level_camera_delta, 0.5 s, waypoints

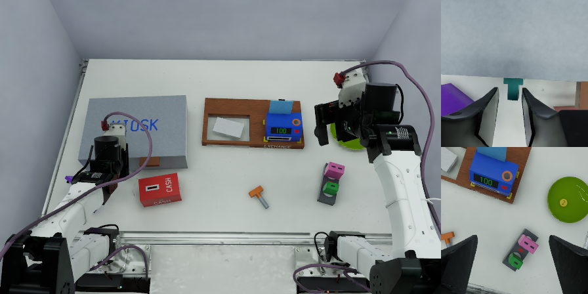R 297 706 459, -17 67 72, 96 -5 28, 88. L -316 888 434, -17 69 70, 98 15 8, 28. Camera 976, 0 87 49, 100 0 0

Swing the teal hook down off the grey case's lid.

L503501501499503500483
